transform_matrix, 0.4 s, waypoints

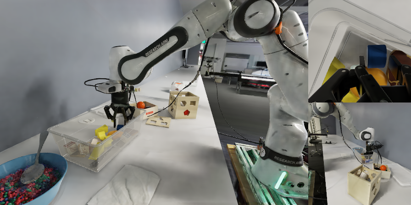R 662 37 34, -1 -1 -100, -94 -33 2, 43. Camera 365 617 354, 23 -93 -30, -96 -26 8
matrix: 0.327 -0.945 -0.014 0.662 -0.945 -0.327 -0.014 0.037 0.008 0.018 -1.000 0.034; gripper: 0.043

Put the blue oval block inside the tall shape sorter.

matrix: 0.336 -0.942 0.010 0.663 -0.941 -0.336 -0.033 0.034 0.034 0.002 -0.999 0.032
